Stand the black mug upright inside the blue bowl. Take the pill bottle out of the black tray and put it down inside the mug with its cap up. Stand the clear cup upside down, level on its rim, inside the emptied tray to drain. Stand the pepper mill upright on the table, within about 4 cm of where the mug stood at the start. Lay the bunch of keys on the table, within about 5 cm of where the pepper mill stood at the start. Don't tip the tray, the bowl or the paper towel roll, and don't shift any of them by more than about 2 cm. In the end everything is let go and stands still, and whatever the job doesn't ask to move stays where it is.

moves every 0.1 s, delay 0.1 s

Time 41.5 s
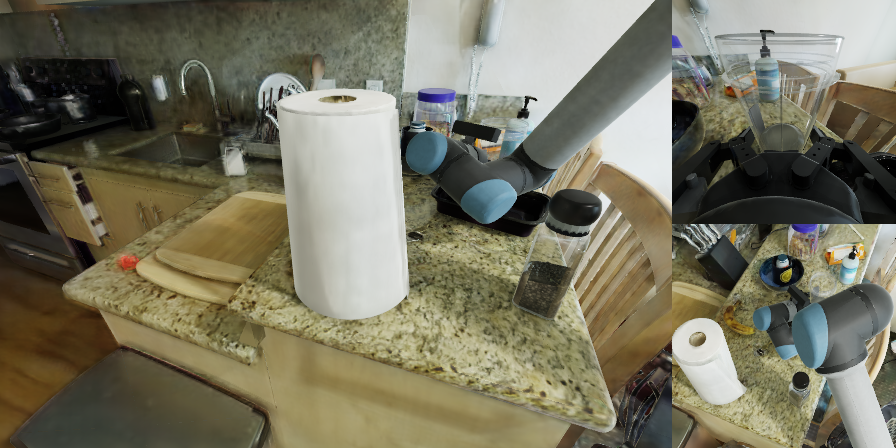C532 R589575430573537557562500421084

R499499501500500501460
hold
R500500500500500500460
R500500500500500500460
R500500499500500500460
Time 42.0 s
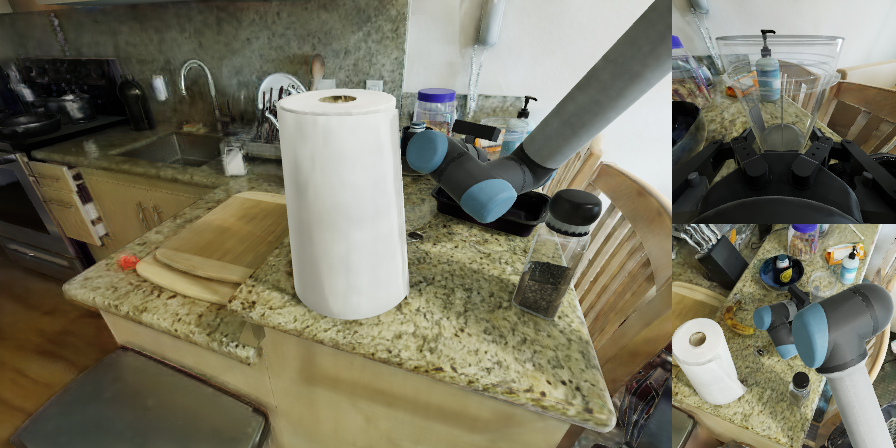C532 R589575430573538557562500421081

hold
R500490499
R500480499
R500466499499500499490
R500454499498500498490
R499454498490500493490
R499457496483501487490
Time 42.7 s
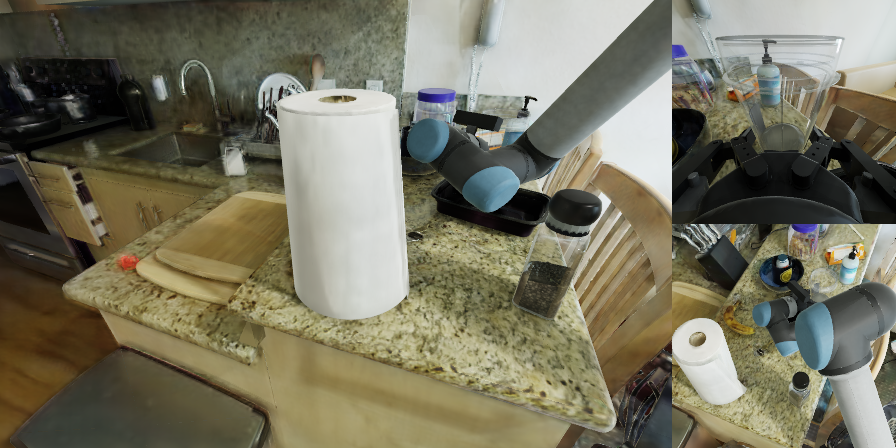C532 R589566430574538556562496421081

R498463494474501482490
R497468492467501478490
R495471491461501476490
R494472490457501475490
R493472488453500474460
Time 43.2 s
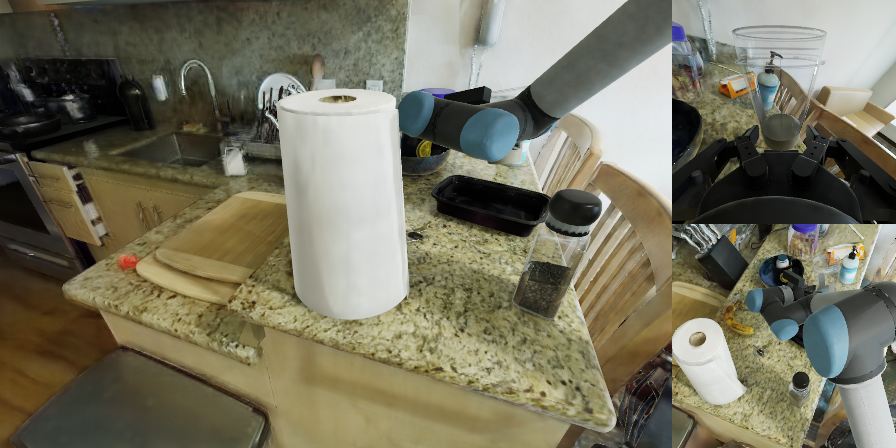C532 R589558428583537542555456429064

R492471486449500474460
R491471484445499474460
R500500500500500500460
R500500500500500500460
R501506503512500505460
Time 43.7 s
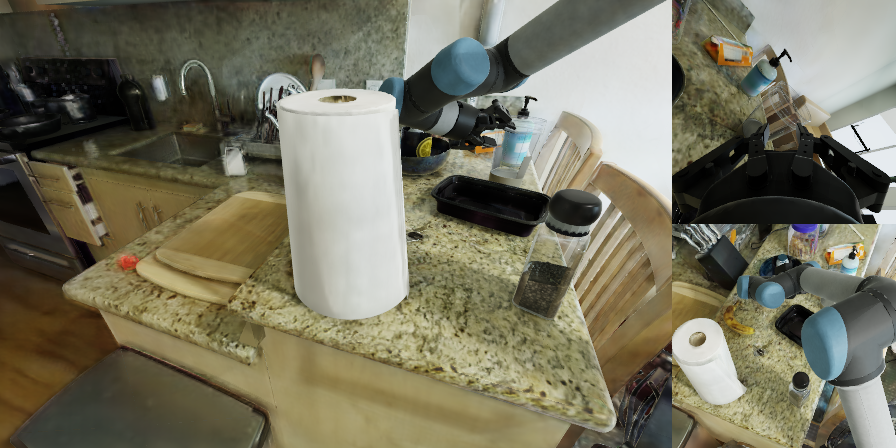C532 R587553426590534529544425451024

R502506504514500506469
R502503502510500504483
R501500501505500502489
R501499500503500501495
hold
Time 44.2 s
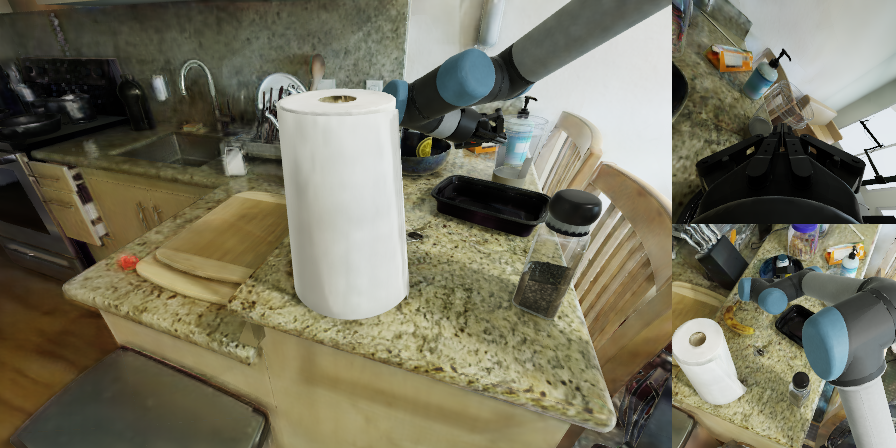C532 R588555427588535532547432444001

hold
hold
hold
hold
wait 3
R495501500503502501514
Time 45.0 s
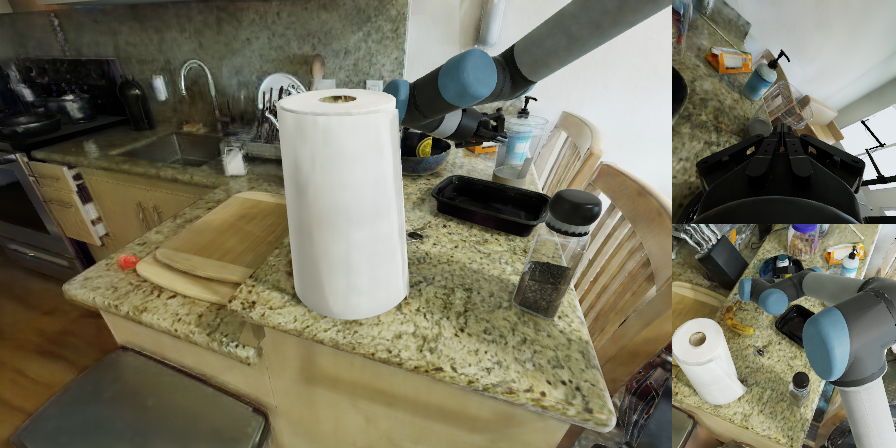C532 R588555426588535532547433443001

R491500500508504503511
R489505502517508506523
R489511505525511508523
R491518508535515511539
R494523511543518514535
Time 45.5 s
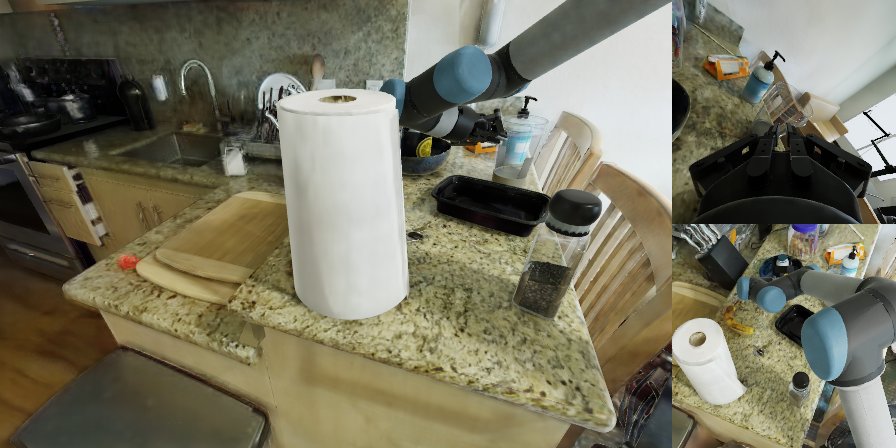C532 R586556428589535531545449427022

R497526511546519515540
R499527512546519515540
R501525510542518513540
R501523509537516512537
R501521508528512509529
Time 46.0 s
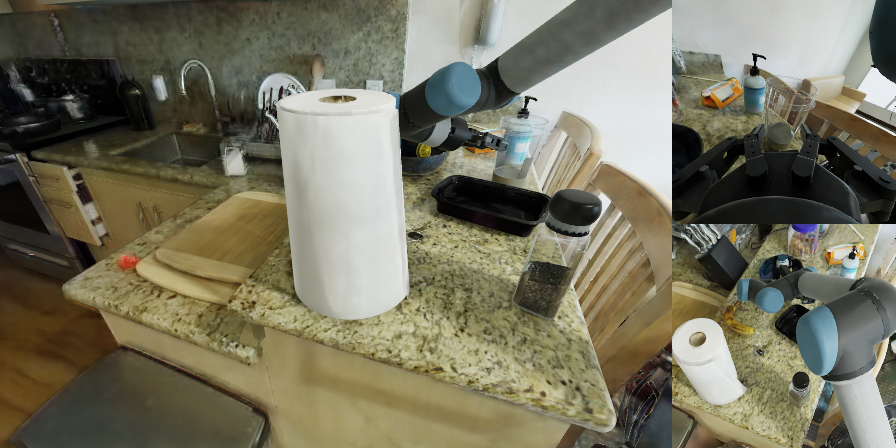C532 R586562431589535530534493406067

R501519506521509507522
R501515505514506505514
R500511503508503503500
R500508502504502502500
R499506501
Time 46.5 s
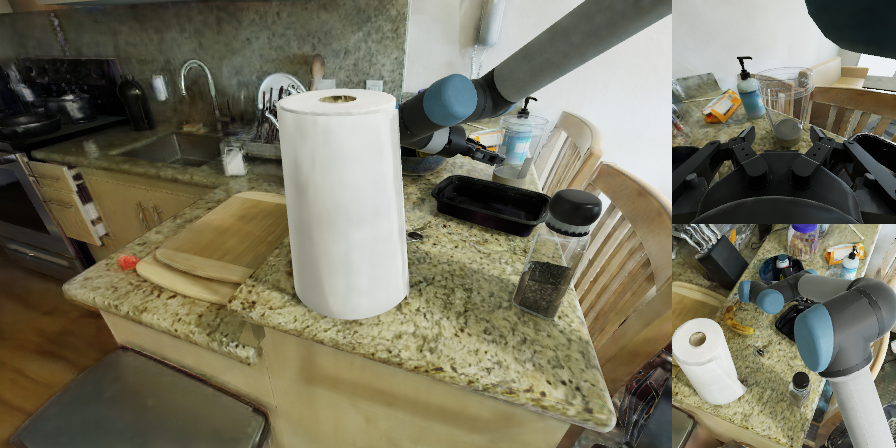C532 R586565432589535529528508404085

R500505500
R499504500
R500504500
R499502501
R500501501
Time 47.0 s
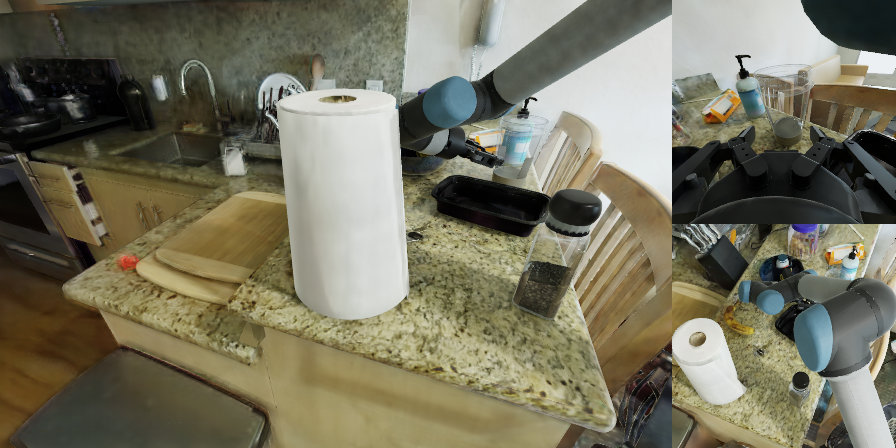C532 R586566432589535529528509404085

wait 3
R507504500498500498500
R514508500495500497500
R524514501493499496500
R532519502492499496500
R537522504493499497500
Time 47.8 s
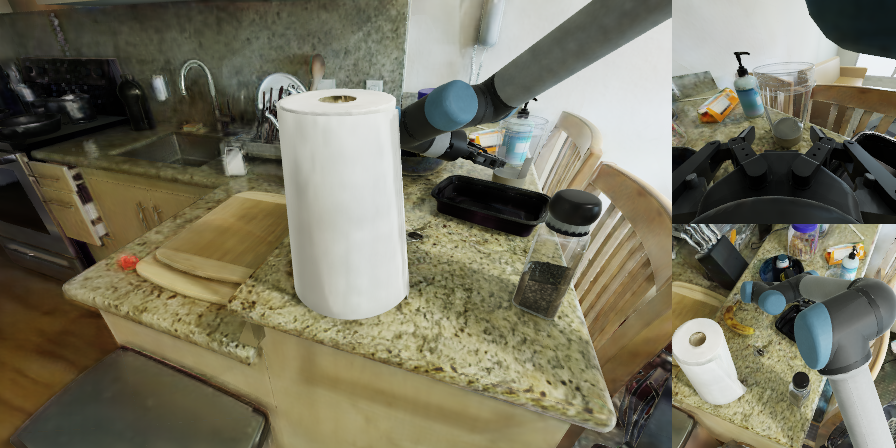C532 R591569433590535528528504404085

R539524506495500498500
R536522506497500498500
R532520506
R526516505
R522513504
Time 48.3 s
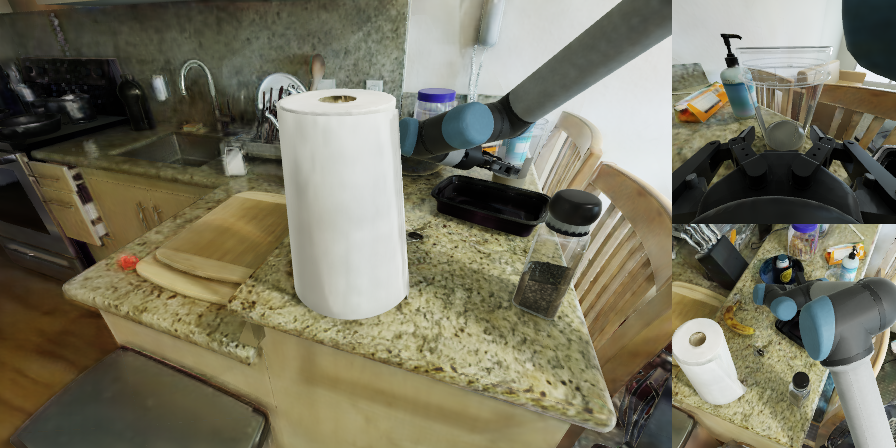C532 R600575435590534527528501404085

R515509502
R510506500
R506504499
R503503499
R502502499
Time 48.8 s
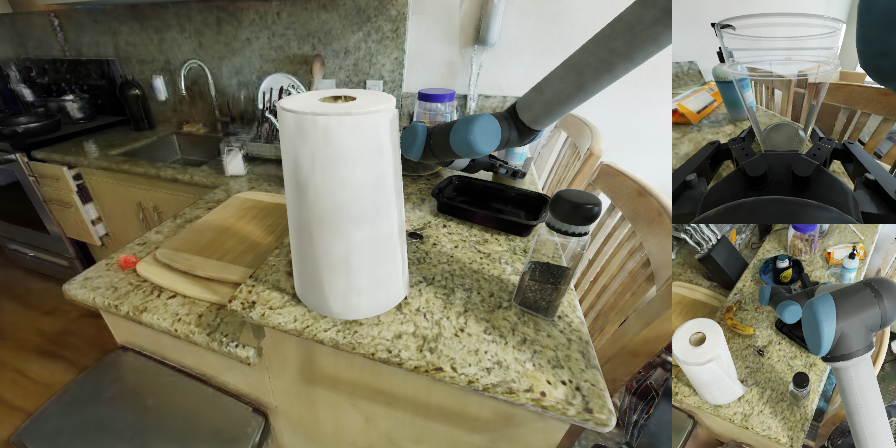C532 R603577436590534527528501404085

R501502499
R501501498500500500460
R501500499500500500460
R500500499500500500460
hold
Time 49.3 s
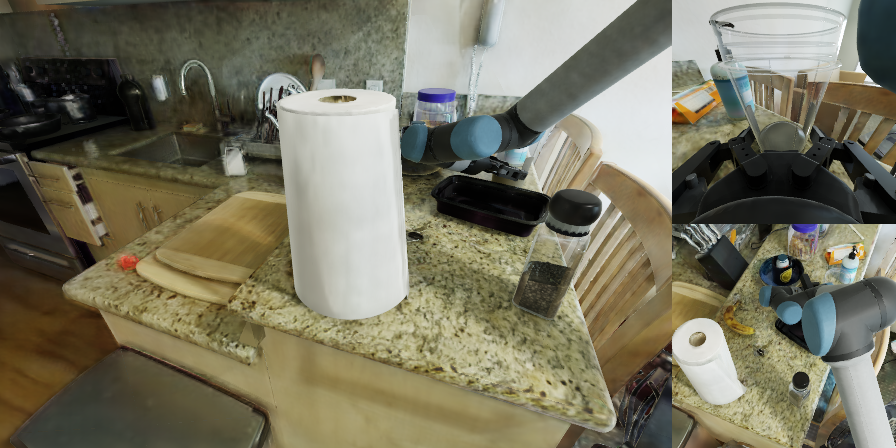C532 R604577436590534527528501404079

R500499500500500500460
R500499500500500500460
R500499500500500500460
hold
R499489500
R499479500
R495468496493499499490
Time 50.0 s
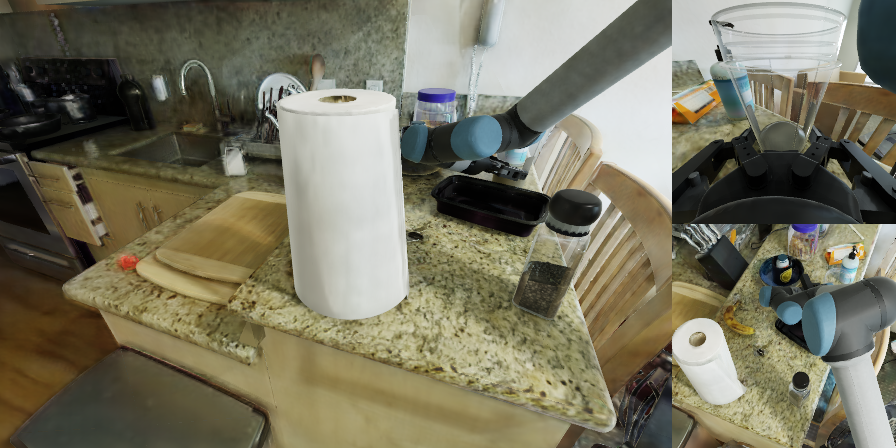C532 R604576435590533527528500404079

R491460492486498497490
R486457488472497494490
R482457485460495491490
R479458483449493489490
R478459481442492487490
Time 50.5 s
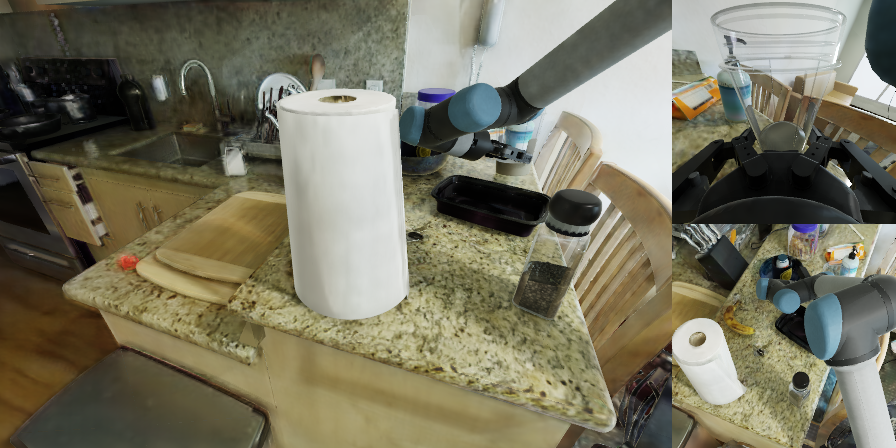C532 R601565432592534519530468410079

R477460480438491487490
R477461480436490487490
R477464480434489487490
R477466480434488487490
R476467480434488487490
